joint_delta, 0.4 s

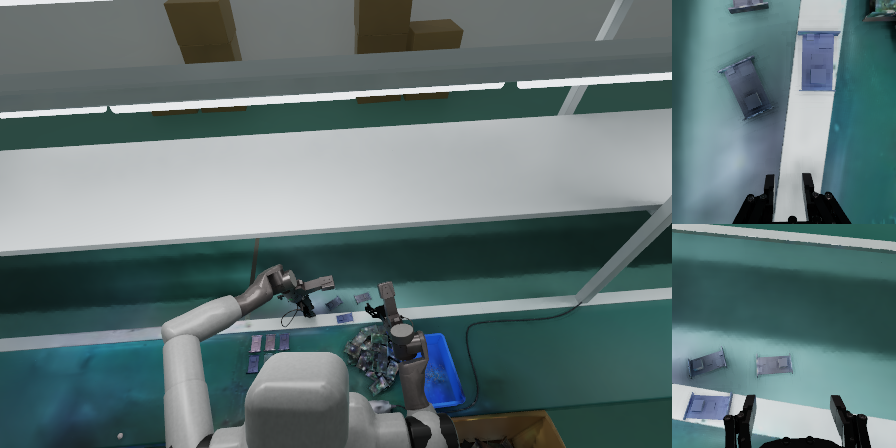R joints -7 13 1 -125 6 60 7, 471 -230 129, 81 13 -57, 16 -99 0, 70. L joints -85 20 105 -70 -48 42 -43, 502 18 57, 5 -32 -95, -99 -15 -1, 25. Camera -121 -63 1201, 68 -3 -73, -7 -100 -3

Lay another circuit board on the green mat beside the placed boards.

L610402345602379650751499
